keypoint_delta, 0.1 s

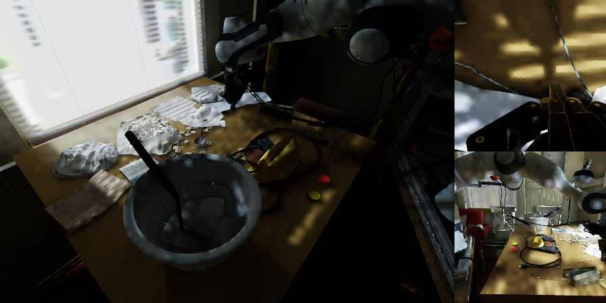R 26 497 877, -1 100 0, -75 -1 -66, 0. Camera 520, 0 65 76, 100 0 0

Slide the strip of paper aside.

R479489488503499495507500504
